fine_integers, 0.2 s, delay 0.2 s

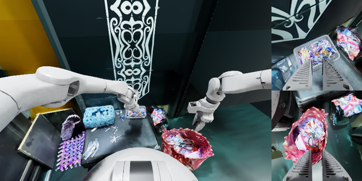R 456 -371 341, 0 0 -100, 99 -13 0, 34. L 634 28 289, 42 -13 -90, -39 -92 -5, 35. Base. Camera 44 24 972, 78 0 -62, 0 -100 0
45628,-37094,34114,23608,20658,9,3358,63409,2845,28904,29561,-6228,6887,3494,0,0,0

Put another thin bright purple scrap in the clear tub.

45628,-37095,34120,23629,20656,21,3565,66309,508,27779,29103,-7158,7859,3320,-3,-20,1
